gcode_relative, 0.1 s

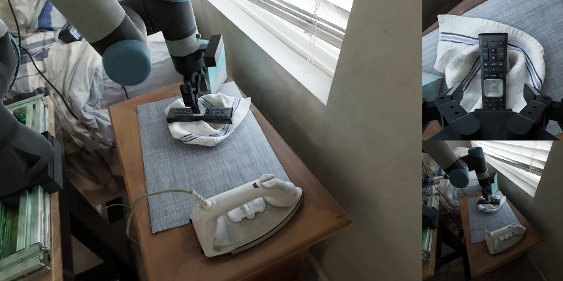R 433 61 90, 7 -3 -100, -56 -83 -2, 85. Camera 289 -492 554, 18 65 -74, 91 -39 -12

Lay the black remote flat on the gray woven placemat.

G91 G1 X-0.6 Y0.6 Z-2.0
